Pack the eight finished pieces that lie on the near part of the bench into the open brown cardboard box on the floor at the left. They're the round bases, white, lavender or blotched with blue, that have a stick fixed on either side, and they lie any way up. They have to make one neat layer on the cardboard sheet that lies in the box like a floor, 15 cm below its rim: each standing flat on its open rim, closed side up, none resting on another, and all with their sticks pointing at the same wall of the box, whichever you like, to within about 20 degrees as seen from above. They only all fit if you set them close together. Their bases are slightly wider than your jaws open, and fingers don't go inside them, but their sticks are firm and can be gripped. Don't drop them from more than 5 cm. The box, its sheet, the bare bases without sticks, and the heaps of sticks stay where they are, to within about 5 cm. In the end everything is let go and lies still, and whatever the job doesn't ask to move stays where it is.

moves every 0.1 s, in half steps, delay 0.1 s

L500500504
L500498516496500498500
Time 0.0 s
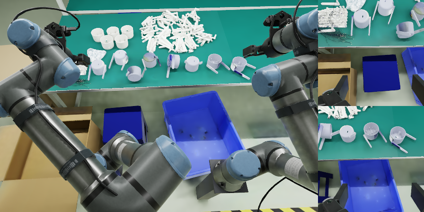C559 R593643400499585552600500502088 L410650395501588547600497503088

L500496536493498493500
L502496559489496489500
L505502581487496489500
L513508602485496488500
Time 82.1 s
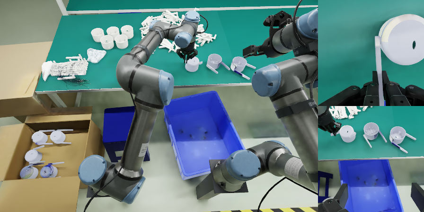C559 R593643400499585552600500502088 L538728474500600500599500487008

L500502500500500500493
L500478500500500500493
L500456500
L500436500
L500430500
L500454500
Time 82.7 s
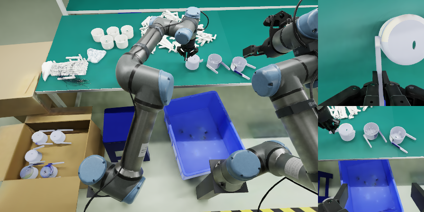C559 R593643400499585552600500502088 L538720474500600499599500487008

L500476500
L500494500
L500494500
L500494500
L500494500
L500496500
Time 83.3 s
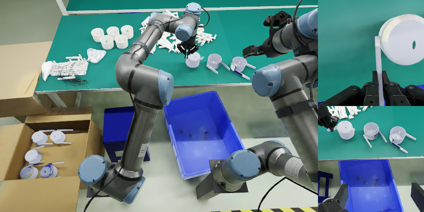C559 R593643400499585552600500502088 L538718474500600500599500487007

hold
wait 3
L489498505500498500493
L456492513500492500493
L405484526500484500493
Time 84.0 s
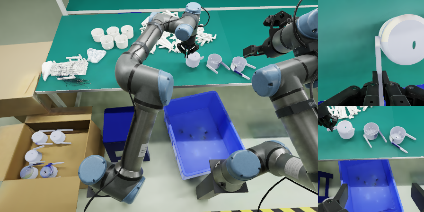C559 R593643400499585552600500502088 L536717475500600500599500488007

L349476534500474500493
L301468535500468500493
L260464524500460500493
L224462506500454500493
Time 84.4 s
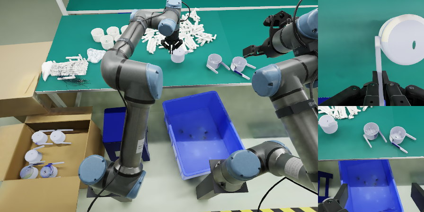C559 R593643400499585552600500502088 L503712481500600500600500506007

L200464480500448500493
L301478478500466500493
L295482458500462500493
L268484429500454500493
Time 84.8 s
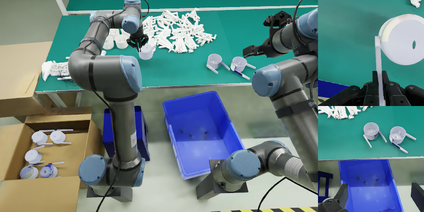C559 R593643400499585552600500502088 L462707477500600500595500531007

L294486431500458500493
L305490408500458500493
L292496375500452500493
L315498385500458500493
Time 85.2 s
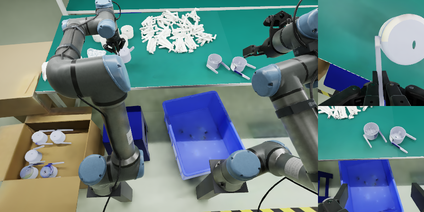C559 R593643400499585552600500502088 L419705459500600499581500558007

L341502372500458500493
L342514342500452500493
L359514356500456500493
L389518351500458500493
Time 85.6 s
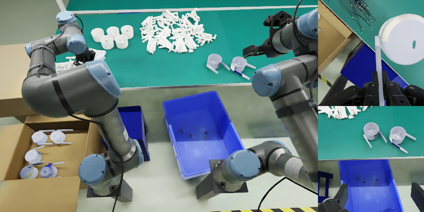C559 R593643400499585552600500502088 L390706432500600500561500579007

L402528332500454500493
L385544266500436500493
L421550282500440502493
L451554300500444500493
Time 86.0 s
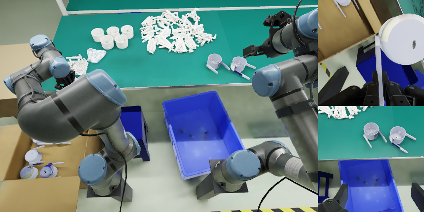C559 R593643400499585552600500502088 L374712399500600500533500594007

L477558322500450500493
L494556349500454500493
L505554378500462500493
L510544405500468500493
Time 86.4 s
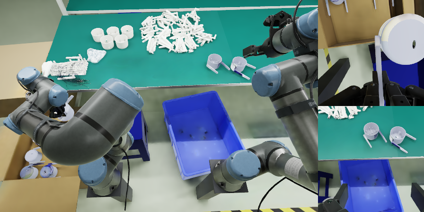C559 R593643400499585552600500502088 L371722370500600500504500600007

L512536431500478500493
L508522461500486500493
L502512484500494500493
L500504496
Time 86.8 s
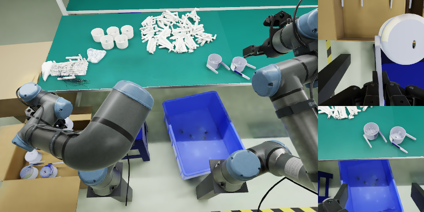C559 R593643400499585552600500502088 L373727361500600500493500600007

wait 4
L496504502
L485512508
L468524519
L450540531
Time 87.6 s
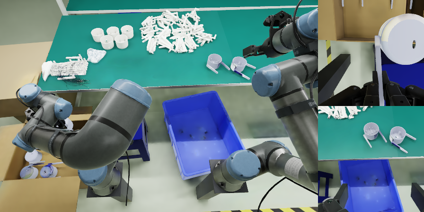C559 R593643400499585552600500502088 L371729362500600500493500600007

L437556539
L431576547
L428594553
L430614555
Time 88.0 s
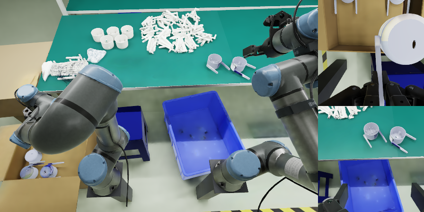C559 R593643400499585552600500502088 L359741369500600500493500600007

L434630555
L442646552500502500493
L454656549
L471664541
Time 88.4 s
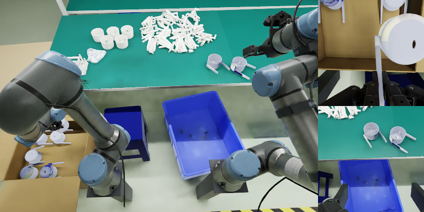C559 R593643400499585552600500502088 L348767379500600500494500600007

L484664534
L497660526
L508648519
L517632512500502500493
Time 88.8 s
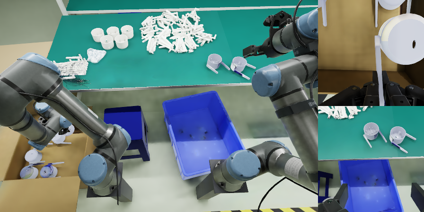C559 R593643400499585552600500502088 L346796384500600500494500600007

L519610506
L516582504
L512550501
L506522501
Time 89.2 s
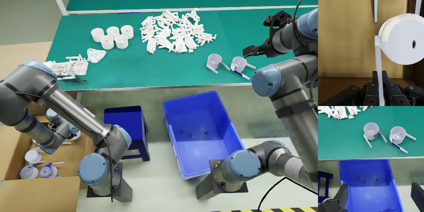C559 R593643400499585552600500502088 L349812384500600500494500600007

L502506500
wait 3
R502500504
R504500519497496494500
R508500539491492487500
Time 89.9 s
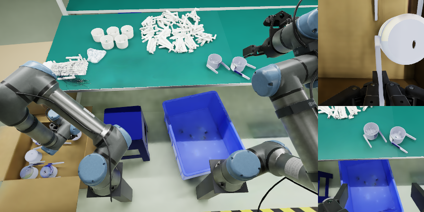C559 R593644401500586552600499502088 L350813384500600500494500600007

R511500562488488481500
R519506583482486478500
R525514601479482474500
R535528621473478471500
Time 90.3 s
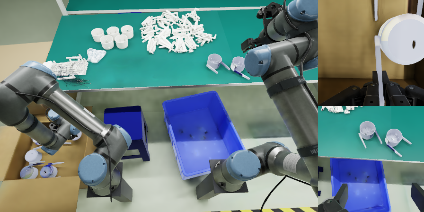C559 R596644415507590543598486512088 L350813384500600500495500600007

R542544633471474469500
R555562645467472470500
R564582650463468472500
R576602651458466475500
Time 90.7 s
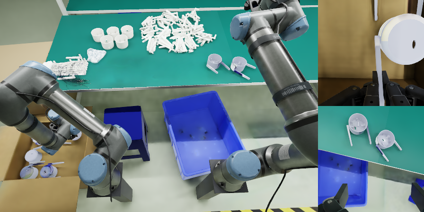C559 R605654440519595527590473533088 L350813384500600500495500600007

R585624646456466477500
R594642637456466481500
R601658624455466485500
R605668608457466489500
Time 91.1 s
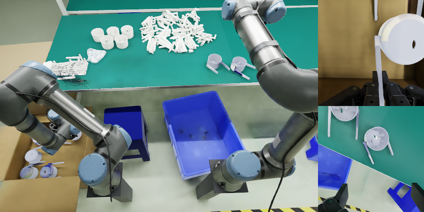C559 R624683468528596503575477562088 L350813384500600500495500600007

R605674588458468493500
R601674569460470496500
R595664551462474500500
R583648535468478501500
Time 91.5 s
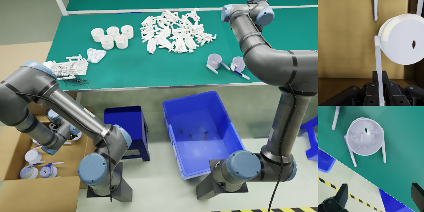C559 R641713480531594484562493578088 L350813384500600500495500600007

R570624524474482503500
R551596514482486502500
R533560508488490501500
R514528500494496499500
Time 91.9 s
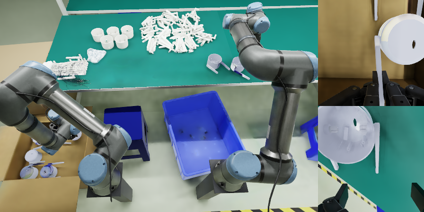C559 R650729483532592477555502584088 L350813384500600500495500600007

R506506501
hold
hold
hold
